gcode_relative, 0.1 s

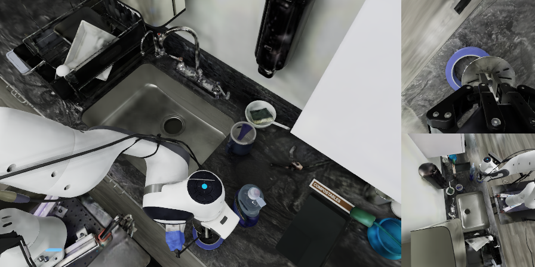R 380 -372 77, -1 -1 -100, 71 70 -1, 14. Camera 261 -477 955, 34 32 -88, 65 -76 -2

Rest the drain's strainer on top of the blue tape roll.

G91 G1 X-1.7 Y-2.2 Z-0.6 A0.0 B0.0 C0.0 S0.5
